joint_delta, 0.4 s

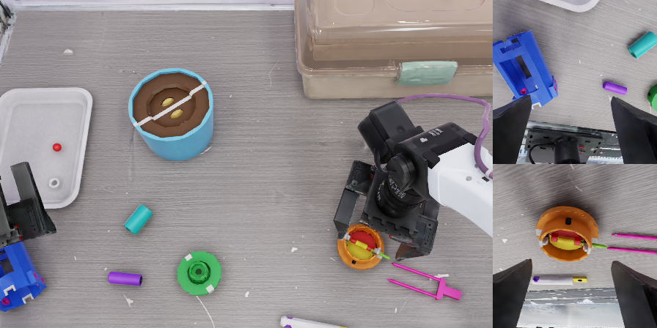R joints 25 98 67 -56 -3 45, 242 -152 63, 2 8 -100, -32 -94 -8, 89. L joints 22 68 58 -59 9 3, 220 370 145, 39 -1 -92, 28 -95 13, 89. Camera 0 8 856, 42 4 -90, 2 -100 -4

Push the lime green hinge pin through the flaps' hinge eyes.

R514524526472541561501 L604647455632398463501
